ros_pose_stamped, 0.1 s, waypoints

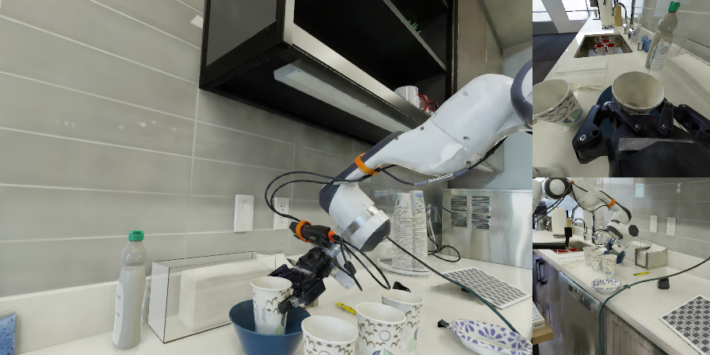R 671 123 91, 14 86 -48, 98 -17 -2, 80. Camera 237 531 316, 75 -65 7, -66 -75 6
pose: {position: {x: 0.6710, y: 0.1229, z: 0.0913}, orientation: {x: -0.662, y: -0.550, z: -0.385, w: 0.332}}
gripper: {position: 0.0798}

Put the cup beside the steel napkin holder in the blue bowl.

pose: {position: {x: 0.6710, y: 0.1235, z: 0.0762}, orientation: {x: -0.658, y: -0.545, z: -0.389, w: 0.345}}
